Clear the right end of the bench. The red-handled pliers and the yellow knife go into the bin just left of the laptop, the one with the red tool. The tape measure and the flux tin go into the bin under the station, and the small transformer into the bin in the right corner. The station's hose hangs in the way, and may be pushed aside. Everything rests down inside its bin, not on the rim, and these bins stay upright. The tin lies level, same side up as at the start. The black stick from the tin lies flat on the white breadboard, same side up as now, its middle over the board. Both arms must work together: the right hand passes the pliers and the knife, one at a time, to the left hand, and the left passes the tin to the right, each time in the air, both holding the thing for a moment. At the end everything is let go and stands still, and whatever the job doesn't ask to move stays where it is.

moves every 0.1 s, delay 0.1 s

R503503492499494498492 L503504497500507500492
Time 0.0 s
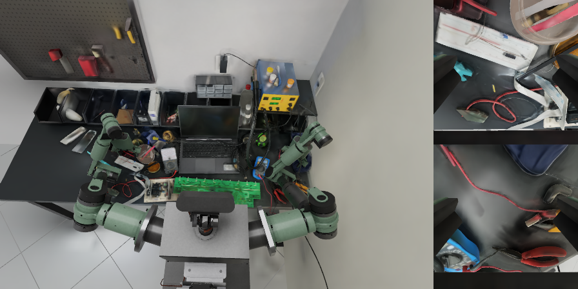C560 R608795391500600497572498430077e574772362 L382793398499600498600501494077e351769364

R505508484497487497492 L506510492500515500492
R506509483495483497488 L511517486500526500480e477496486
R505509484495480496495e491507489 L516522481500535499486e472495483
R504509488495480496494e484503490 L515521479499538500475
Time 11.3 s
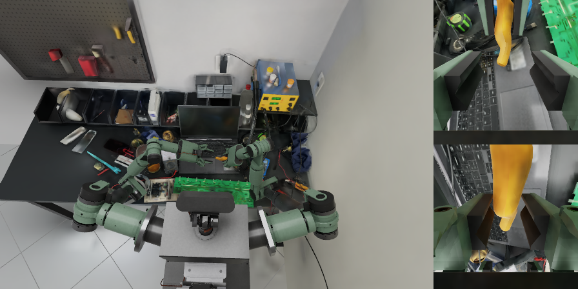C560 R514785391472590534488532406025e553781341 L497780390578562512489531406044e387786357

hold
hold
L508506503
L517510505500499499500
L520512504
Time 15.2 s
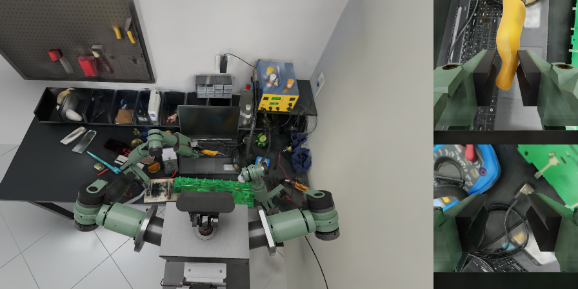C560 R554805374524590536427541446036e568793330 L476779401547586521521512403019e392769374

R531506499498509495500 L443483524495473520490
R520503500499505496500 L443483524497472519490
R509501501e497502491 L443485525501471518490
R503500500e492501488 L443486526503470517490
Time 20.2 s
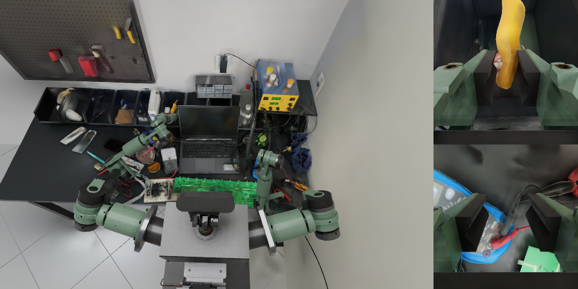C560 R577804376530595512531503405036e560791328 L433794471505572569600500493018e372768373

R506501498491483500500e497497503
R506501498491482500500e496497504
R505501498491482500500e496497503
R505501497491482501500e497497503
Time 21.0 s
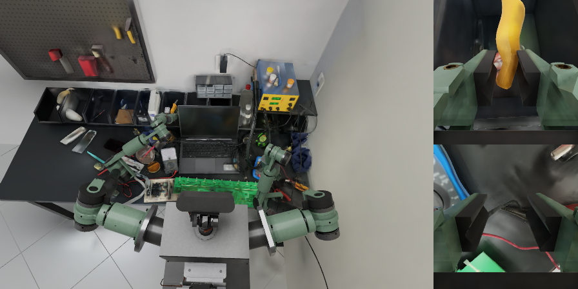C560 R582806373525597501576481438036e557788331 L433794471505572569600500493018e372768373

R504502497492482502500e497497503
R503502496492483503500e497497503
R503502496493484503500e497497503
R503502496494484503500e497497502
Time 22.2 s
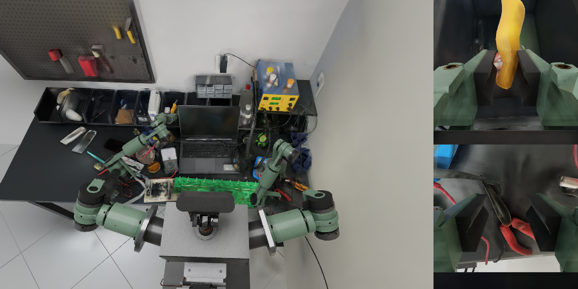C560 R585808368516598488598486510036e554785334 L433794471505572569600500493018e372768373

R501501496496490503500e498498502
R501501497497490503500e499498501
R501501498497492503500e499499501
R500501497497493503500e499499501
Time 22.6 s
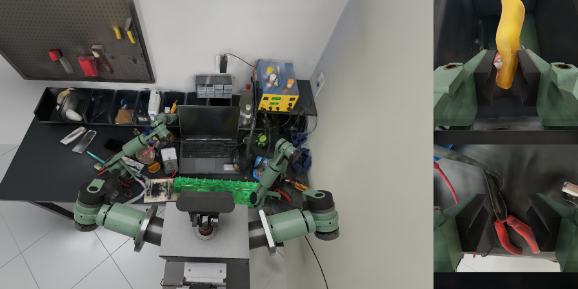C560 R586808367513598485597491524036e554784335 L433794471505572569600500493018e372768373

R500501498498493502500e499499500
R500501498498494502500e499499500
R500501498499496502500e499499500
R500501499499497501500e499500500
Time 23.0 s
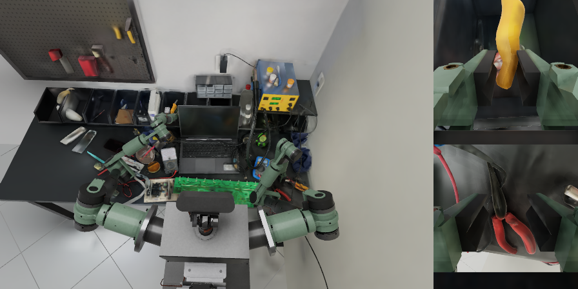C560 R586809366512598484594494533036e554784335 L433794471505572569600500493018e372768373

Re500500500
Re500500501
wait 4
R499505495500493500500 L501509502498501500490
R498510491499485500500 L502516503
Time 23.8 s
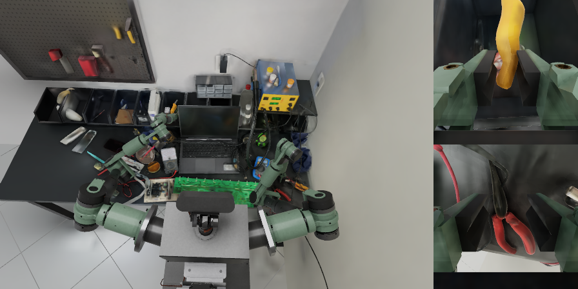C560 R585809365512598484593495538036e554785333 L433795472505572569600500492018e372768373

R498515490499485500500 L502524506498500500490
R498517491499487501500e513516479 L502529508497500500490
R499517494499492501500e517515484 L501526508
R502515498 L501521507
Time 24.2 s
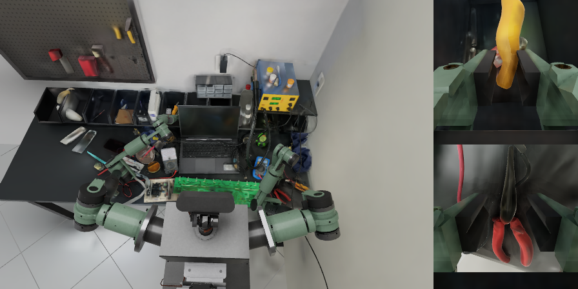C560 R584816362514598485584497554036e555788327 L434804475506574567600499492018e373770372

R500508499500500500465 L501517504
R500502500500500499465 L501512501
R500500500500500500476e512505502 L500506500500500500516
R500500500500500500485e513505503 L499502500500500500516
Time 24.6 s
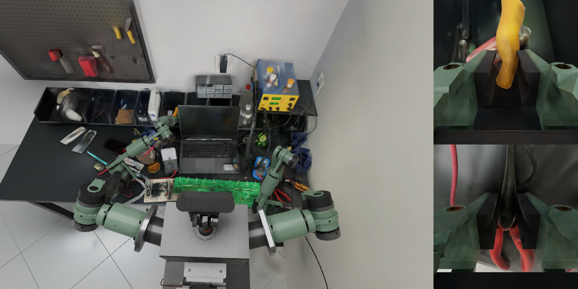C560 R584817362514598486584496555017e557790324 L434810476506574566600500492018e374771371

R501500500500500500485 L500500500500500500515
R500500500500500500485 L500500500500500500506
hold
hold
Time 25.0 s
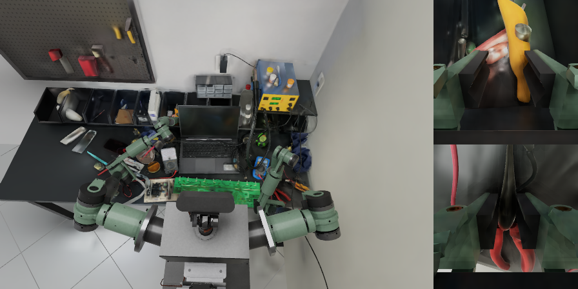C560 R584817362514598485584496555017e559791325 L434810476506574567600499492032e374771371

hold
hold
hold
hold
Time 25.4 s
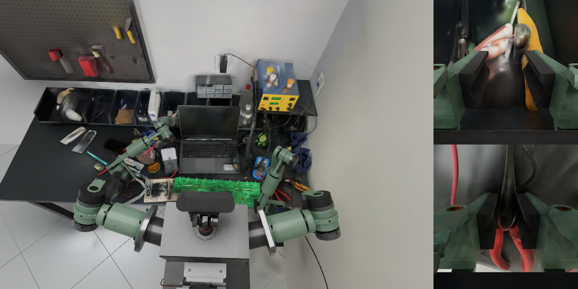C560 R584818362514598485584496555016e559791325 L434810476506574567600499492032e374771371

hold
hold
R500491501 L500491495
R500481502 L500482490
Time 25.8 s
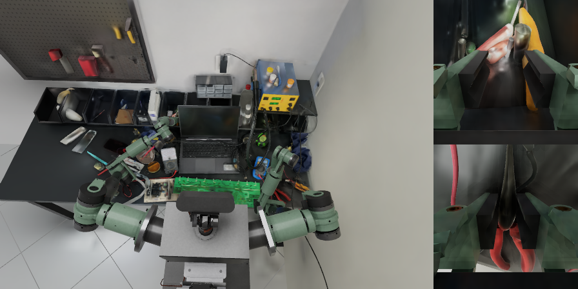C560 R584817361514598484584497555016e560790327 L434809475506575566600500492032e373770372

R502477512502508496490 L500470484500500500494
R503478519504515493490 L500460480500501501494
R503478532508525489490 L495459472498505503494
R504477542512534485490 L491462466495508505500
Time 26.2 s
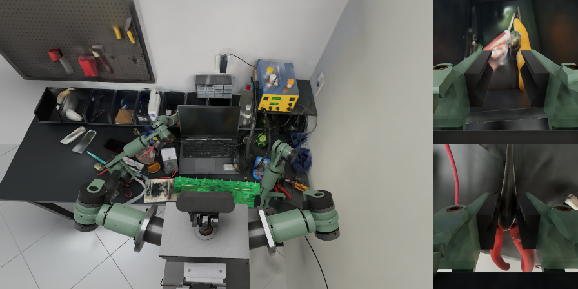C560 R586808370521597486594484532016e558786335 L434794466506575565599502488026e371767374

R499475541516534486490 L488465460493513507500
R494473536520532487490 L487468456492517509500
R482474521524527491490 L499477460494519508507
R472473509528522494490e494505487 L512482463496522506507
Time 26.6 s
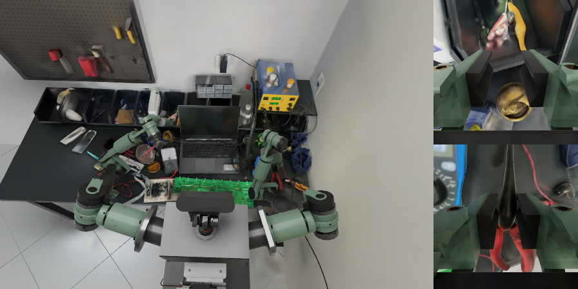C560 R584796385536593501591465476016e551781339 L429781448511582556593511465027e366761377

R458475493532517499490e507516481 L531490466499526503513
R450477483535513502490 L546496468502529501509
R443486482533516510490 L550497466503529501512
R439494483530519518490 L552496463503529501508
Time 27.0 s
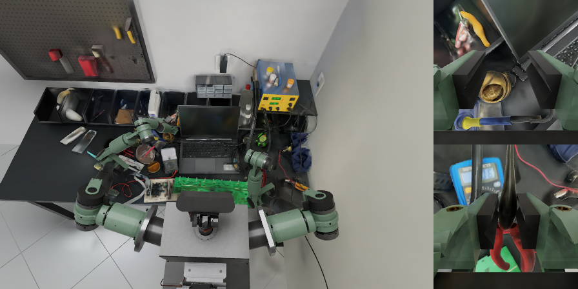C560 R562787380537586536578492438016e551785331 L446778434529582549570516431040e365759379

R440506489521522525490 L550492461503529501511
R441515493515524531490 L546490459503528500507
R441514500508526534490 L546487457504527499509
R441511506503527537490 L545486455505527499506e521502504
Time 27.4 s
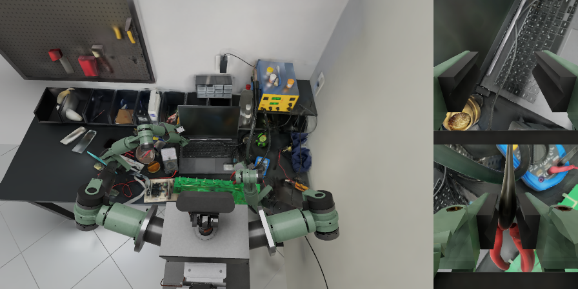C560 R537792377517586547542537417016e551787328 L466774416547580536535521409050e370759380

R446498517497525535490 L544485456506526498508e522503503
R452488524491521533490e492482530 L543486455506525497506
R462483526490517527490e492479531 L538491463505521497508
R470481525489513521490 L535495469505518497505
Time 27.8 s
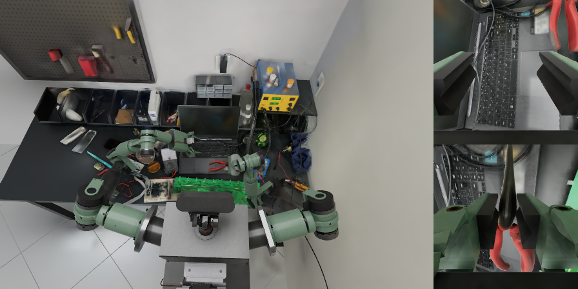C560 R518789387488591539491538408016e550783335 L483769397561576523501529404057e378760381

R479486518492509515490 L528505483503511498500
R486490512495506510490e500491515 L523513495501505499500
R494496505497503504490e507496515 L516514500e513513492
R500498503 L511512501e511513492
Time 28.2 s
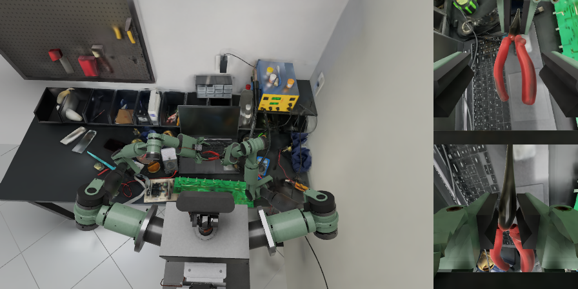C560 R511785393477592533475527407016e548778341 L494772392565574518490532406059e382762380

L506507501
Re504500504 L502501500
Re504500504
hold
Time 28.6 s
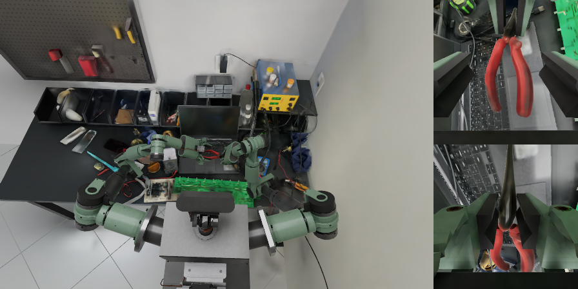C560 R512785393478592533476527407016e549778343 L495774393565574518490532406059e384765378

hold
hold
L507508502500501500500
L515516504500502501500
L517519503
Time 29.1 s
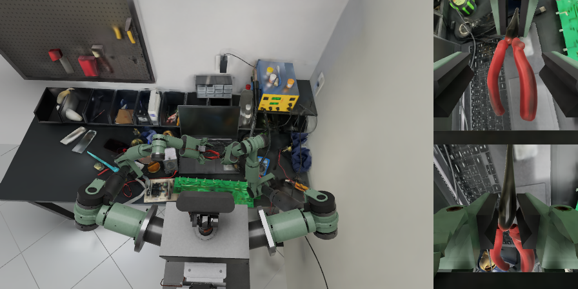C560 R512785393478592533476527407016e550778343 L498777394565574517489532406059e386766377

L518519503500501500500
L514516503
L511513503
L506506502500500500460
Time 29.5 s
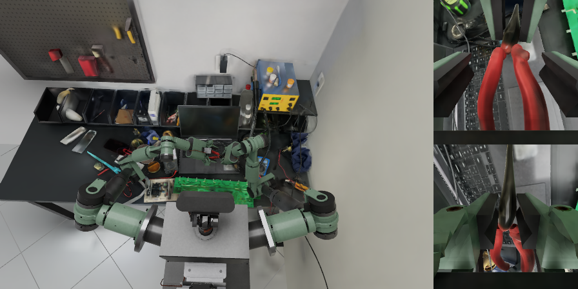C560 R512785392478592533476527407016e550778343 L504784395565574517488532406059e388768375

L502502500500500500460
L500500500500500500460
L500500500500500500460
L500500500500501500460
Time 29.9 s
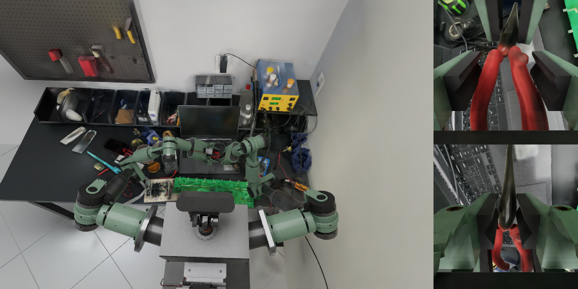C560 R512785393478592533475527407016e550778344 L505785395565575517488532406045e389769375

L500500500500501500460
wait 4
R500500500500499500529
R500500500500500500529
R499500500500500500526
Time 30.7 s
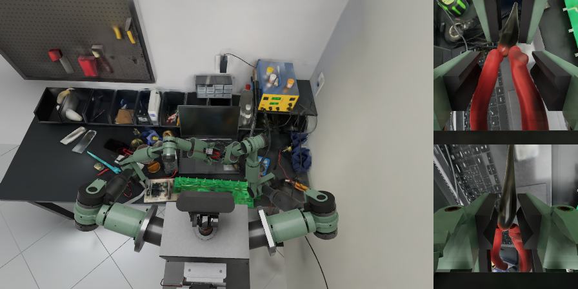C560 R512785393477592533476527407036e550778344 L505785395565575517486533407045e389769375

R500500500500500500508
hold
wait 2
R502492497
R504484494
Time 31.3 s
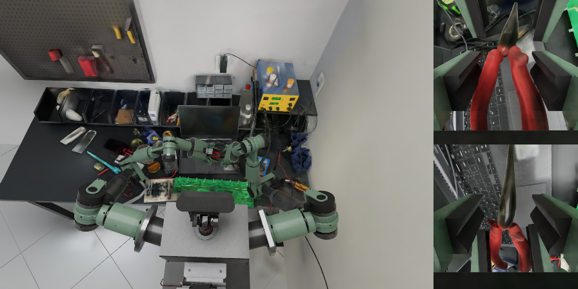C560 R512783392478592533477528407044e550777345 L505785395565575517487532406045e389769375

R504484495
R503487496e507491519
R501493498e512495518 L490496499
R501498501 L480493497
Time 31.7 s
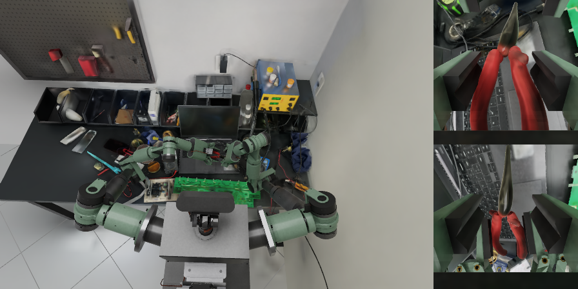C560 R513778391477591533476528407044e550774349 L504784395565574516487532406045e388768376

L465492507492490503490
L454493517484482506490
R499499500502493499500e514499512 L448491526481476508490
R498497501505486498500e520499516 L445493530478470510490e501480516
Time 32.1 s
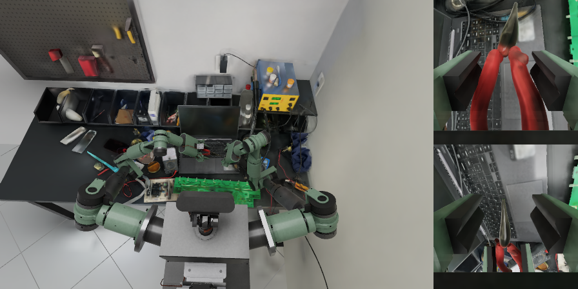C560 R512778390476591533480529406044e554773352 L485781401554583515509512401045e384763379

R497495503510475497500 L444493532479468511490e503478516
R495494504513466496500 L444493531481468511490
R495494504516463494500 L444491534484466511490
R495493503518462494500 L444491535486465511490
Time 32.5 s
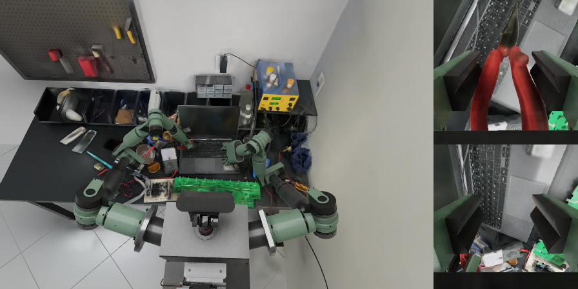C560 R510775392467587536526546415044e564774358 L461779416532594511558490419045e384753386

R494493503519462494500 L448490538488465510490
R494493504521463493500 L449490541490464510490
R494492503522464493500 L454490546494464508490
R494492503522465493500 L459490550497466506490
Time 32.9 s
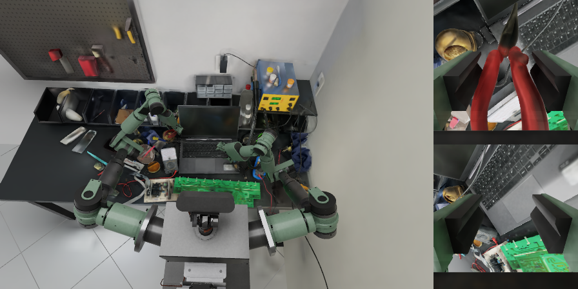C560 R507772393454580539570560461044e576774363 L440775433513599509592491462045e383742391

R495493503519472494500e520503502 L471490555500470502490
R496494502517477495500e514504498 L480489562503473499490
R497497501511485497500 L493492564506479494490
R499498501507491498500 L503494565509484491490
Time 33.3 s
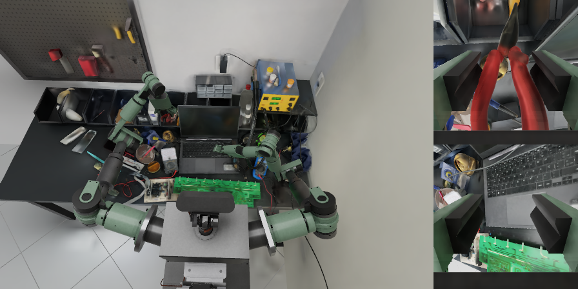C560 R505769394447574541582557503044e585774365 L433772459511598516599489501045e384733394

R499499500504496499500 L506504559513491493490
L505513555516496496490
L504529540519503502490
L502539526522508507490
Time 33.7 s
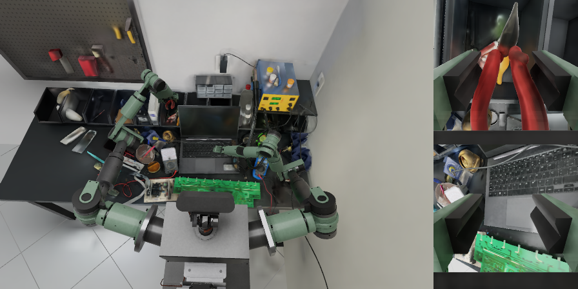C560 R505769394446573541582556508044e587775365 L435776483515590541598482505045e383737392

Re495503496 L500545516522510510490
Re494504495 L501542511520510512490
L500532505514508510490
L500521503509505506490
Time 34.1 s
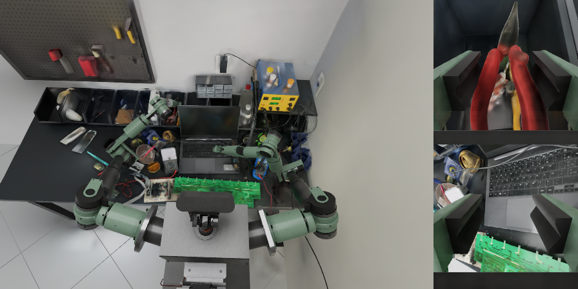C560 R505769394446573541582556509044e586775364 L436794487510578562599497487045e377754385

L499509502504502503490
L499504499
L500500500
hold
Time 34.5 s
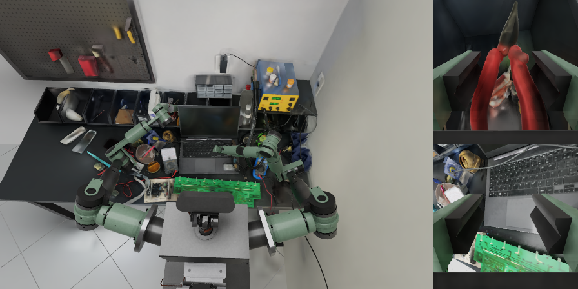C560 R505769394446573541582556509044e586775364 L436796488509576565599500485045e376757382

hold
L503502500500499500490
L506505500500498500490
L505504500
L502505502
